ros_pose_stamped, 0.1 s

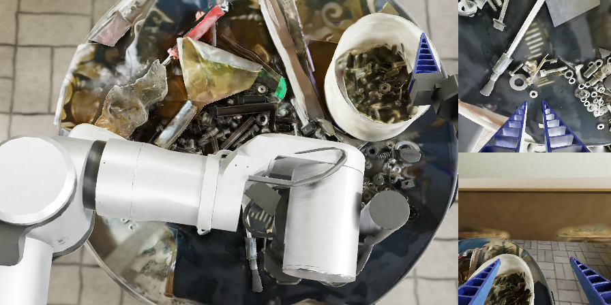R 536 -221 197, 94 15 -29, 15 -99 0, 103. L 283 -55 35, 1 -1 -100, 77 -64 1, 24. Camera 186 36 879, 26 2 -97, 9 -100 0
right_pose: {position: {x: 0.5357, y: -0.2213, z: 0.1972}, orientation: {x: -0.802, y: -0.063, z: -0.593, w: 0.045}}
right_gripper: {position: 0.1034}
left_pose: {position: {x: 0.2830, y: -0.0549, z: 0.0353}, orientation: {x: 0.905, y: 0.425, z: 0.001, w: 0.004}}
left_gripper: {position: 0.0240}

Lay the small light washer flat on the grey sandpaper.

left_pose: {position: {x: 0.2825, y: -0.0542, z: 0.0218}, orientation: {x: 0.905, y: 0.426, z: -0.001, w: 0.002}}
left_gripper: {position: 0.0250}
